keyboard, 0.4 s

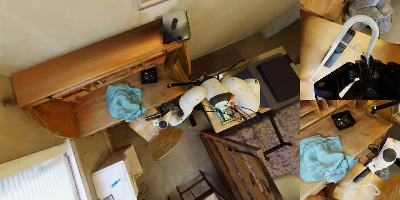R 130 1161 -50, 6 99 8, 83 -1 -56, 8. Camera 1063, 0 99 15, 100 0 0

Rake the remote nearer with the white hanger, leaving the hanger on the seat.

> d2 f46 s19 k1 e3 j11 x7
